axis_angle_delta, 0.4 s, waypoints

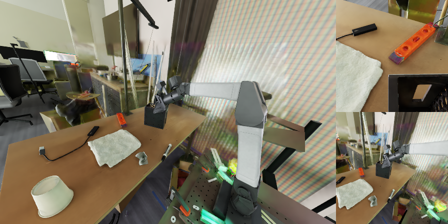R 518 -7 181, 73 41 -54, 48 -88 -1, 9. Camera 139 353 438, 56 -71 -43, -75 -65 12

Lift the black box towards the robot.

position: -5.3 -2.6 -1.3; rotation: -0.07 -0.21 -0.98 7.8; gripper: 0.0
